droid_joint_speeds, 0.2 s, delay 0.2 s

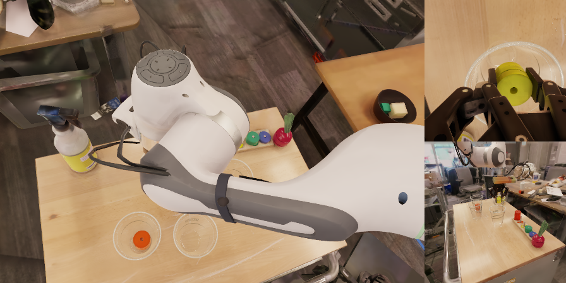R joints -2 45 14 -77 -11 120 -45, 725 105 87, 0 0 -100, -86 51 0, 37. Camera 545 269 704, 21 -43 -87, -70 -69 17

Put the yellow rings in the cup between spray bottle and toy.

[-0.01, 0.00, 0.02, 0.00, -0.01, 0.01, -0.01, 0.43]
